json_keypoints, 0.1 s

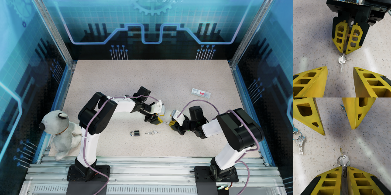R 266 -112 12, 36 71 -61, 89 -45 0, 4. L 286 -54 45, -15 -79 -59, -99 17 3, 36. Camera -166 19 938, 55 1 -83, 1 -100 -1
{"right": {"points": [223.5, -196.3, 85.8, 255.5, -106.2, 12.4, 276.8, -117.0, 12.3]}, "left": {"points": [304.3, 41.1, 115.3, 258.8, -49.6, 45.5, 313.7, -59.0, 44.1]}}

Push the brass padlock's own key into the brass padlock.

{"right": {"points": [223.7, -197.2, 86.5, 256.1, -107.6, 13.0, 274.0, -116.4, 12.8]}}
